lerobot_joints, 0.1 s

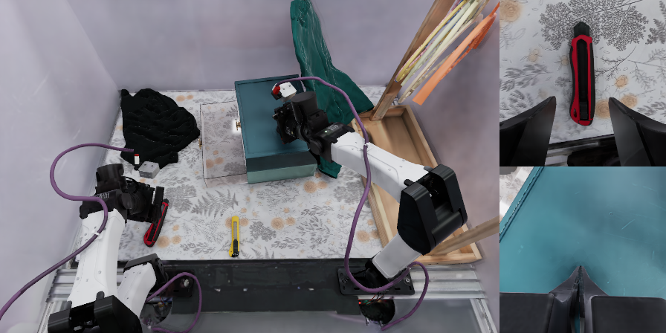R joints 32 95 73 -9 0 0, 412 -51 183, 73 44 -52, 53 -85 2, 0. L joints 16 52 37 -49 13 25, 187 336 87, 48 -9 -87, -21 -98 -1, 56. Camera -129 21 853, 52 2 -85, -1 -100 -3
{"right_j1.pos": 31.8, "right_j2.pos": 95.3, "right_j3.pos": 72.6, "right_j4.pos": -8.9, "right_j5.pos": 0.3, "right_j6.pos": -0.2, "right_grip.pos": 0, "left_j1.pos": 15.7, "left_j2.pos": 52.1, "left_j3.pos": 37.3, "left_j4.pos": -49.1, "left_j5.pos": 12.7, "left_j6.pos": 25.1, "left_grip.pos": 66}

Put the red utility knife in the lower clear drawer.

{"right_j1.pos": 31.9, "right_j2.pos": 96.4, "right_j3.pos": 71.7, "right_j4.pos": -12.6, "right_j5.pos": 0.0, "right_j6.pos": -0.2, "right_grip.pos": 0, "left_j1.pos": 15.9, "left_j2.pos": 54.4, "left_j3.pos": 33.9, "left_j4.pos": -47.3, "left_j5.pos": 11.2, "left_j6.pos": 25.4, "left_grip.pos": 66}
